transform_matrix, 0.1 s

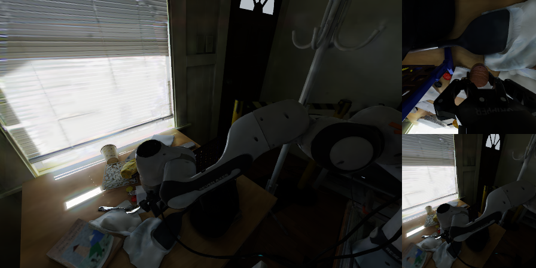R 675 404 51, 15 -8 -99, 3 100 -8, 52. Camera 273 592 662, 58 -62 -53, -71 -70 3
matrix: -0.989 0.030 0.146 0.675 0.018 0.997 -0.081 0.404 -0.148 -0.077 -0.986 0.051; gripper: 0.052

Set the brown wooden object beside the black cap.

matrix: -0.993 0.018 0.114 0.667 0.008 0.996 -0.089 0.400 -0.115 -0.088 -0.989 0.075; gripper: 0.012
